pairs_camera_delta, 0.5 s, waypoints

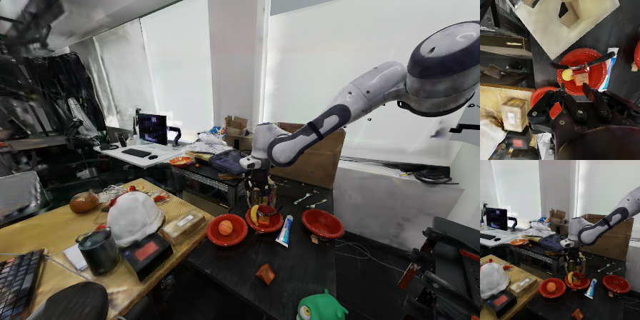R 79 181 705, -5 93 37, 89 21 -41, 49. Camera 565, 1 -93 -36

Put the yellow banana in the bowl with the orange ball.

position x=-6 y=+8 z=+15 rotation rx=+1.0 ry=-0.1 rz=-0.2 grip=-1
